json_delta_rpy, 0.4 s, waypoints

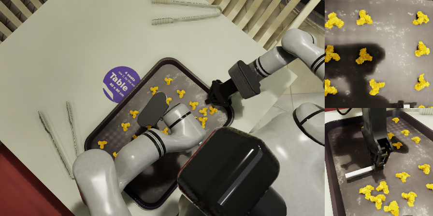R 171 -200 14, 26 62 -74, 92 -38 0, 0. L 171 -80 29, -1 -11 -99, 0 -99 11, 8. Camera 142 55 1017, 12 -14 -98, -75 -66 0

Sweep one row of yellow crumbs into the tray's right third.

{"right": {"position": {"x": 0.0, "y": -0.2, "z": 0.0}, "rotation": {"roll": -0.1, "pitch": 0.0, "yaw": 0.0}}, "left": {"position": {"x": 18.0, "y": 56.9, "z": 1.8}, "rotation": {"roll": 1.7, "pitch": -0.5, "yaw": 0.5}, "grip": 0.00}}
